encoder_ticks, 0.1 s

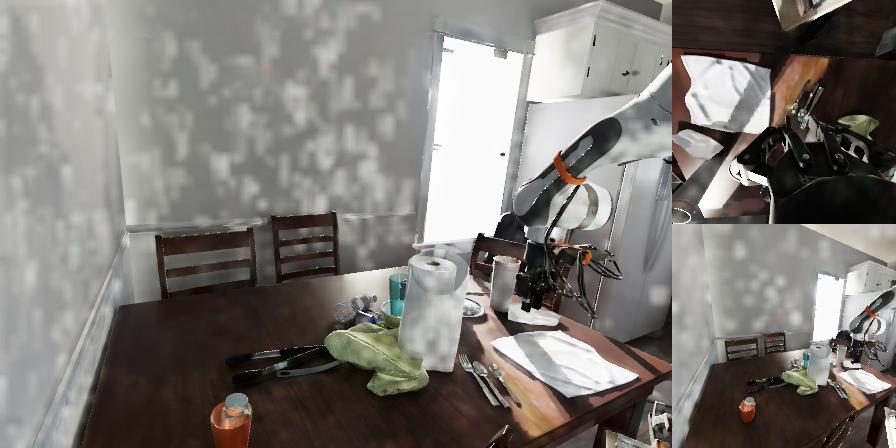R joints -18 -5 -36 -141 -1 137 -30, 378 278 221, -2 2 -100, -92 39 3, 39. Camera -564 188 587, 78 59 -22, 61 -79 5
1843,1989,1633,444,2038,3606,1710,39

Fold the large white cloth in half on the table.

1836,2097,1621,490,2117,3645,1658,39
